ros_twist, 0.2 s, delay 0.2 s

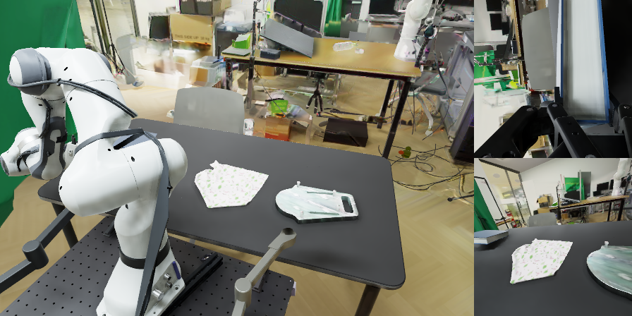R 403 524 102, 94 -23 -26, -24 11 -96, 44. Camera -403 -414 778, 77 32 -55, 39 -92 0

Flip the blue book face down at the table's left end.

twist: {linear: {x: -0.001, y: -0.001, z: 0.006}, angular: {x: 0.00, y: 0.00, z: -0.01}}
gripper: {position: 0.003}
